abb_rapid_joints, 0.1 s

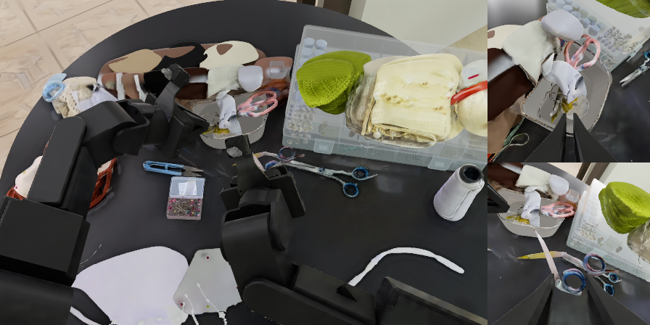R joints -31 5 63 -86 20 -52 77, 491 -30 104, 84 -23 -49, -3 -92 39, 33. L joints 49 -12 -28 37 31 -50 -32, 618 71 60, 38 -73 -57, -82 -55 15, 7. Camera 105 42 757, 53 -4 -85, -8 -100 0
T_ROB_R: MoveAbsJ [-30.6,5.2,62.7,-85.7,19.5,-51.8,76.8], vmax, fine, tool0;
T_ROB_R: g_MoveTo 33.1;
T_ROB_L: MoveAbsJ [48.7,-11.7,-27.9,37.5,31.2,-49.8,-32.0], vmax, fine, tool0;
T_ROB_L: g_MoveTo 6.9;

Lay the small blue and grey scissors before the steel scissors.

T_ROB_R: MoveAbsJ [-25.5,13.6,56.9,-98.1,5.5,-48.6,73.1], vmax, fine, tool0;
T_ROB_R: g_MoveTo 28.9;
T_ROB_L: MoveAbsJ [56.0,-13.9,-32.8,32.3,27.5,-60.6,-33.5], vmax, fine, tool0;
T_ROB_L: g_MoveTo 17.1;
